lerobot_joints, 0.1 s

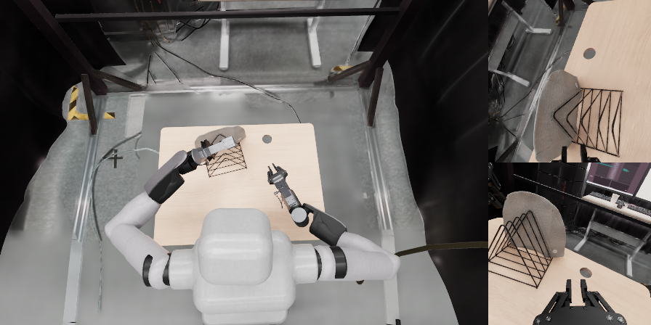R joints -7 56 -48 -113 25 -5 -30, 406 -141 173, 90 34 -26, 40 -89 22, 14. L joints -36 41 49 -110 8 61 -42, 489 115 213, 53 -23 -82, -82 -37 -43, 20. Camera -8 6 1379, 34 -2 -94, -4 -100 1
{"right_j1.pos": -7.0, "right_j2.pos": 56.0, "right_j3.pos": -47.6, "right_j4.pos": -113.1, "right_j5.pos": 25.3, "right_j6.pos": -5.1, "right_j7.pos": -30.5, "right_grip.pos": 19, "left_j1.pos": -35.5, "left_j2.pos": 41.2, "left_j3.pos": 48.9, "left_j4.pos": -109.8, "left_j5.pos": 7.7, "left_j6.pos": 60.8, "left_j7.pos": -42.5, "left_grip.pos": 29}

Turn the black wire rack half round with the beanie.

{"right_j1.pos": -11.5, "right_j2.pos": 60.9, "right_j3.pos": -45.9, "right_j4.pos": -118.5, "right_j5.pos": 31.7, "right_j6.pos": -4.2, "right_j7.pos": -32.9, "right_grip.pos": 19, "left_j1.pos": -49.8, "left_j2.pos": 37.6, "left_j3.pos": 58.7, "left_j4.pos": -102.5, "left_j5.pos": 8.8, "left_j6.pos": 65.8, "left_j7.pos": -54.5, "left_grip.pos": 29}
